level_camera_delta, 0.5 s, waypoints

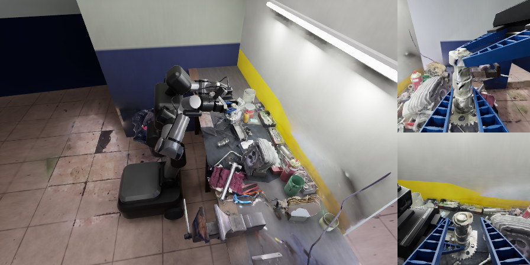R 196 685 927, 88 32 36, 37 3 -93, 53. L 202 749 942, 16 0 -99, -99 0 -16, 32. Camera 1060, 0 70 72, 100 0 0

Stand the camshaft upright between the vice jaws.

R509504505499500501499 L500500500500500500468
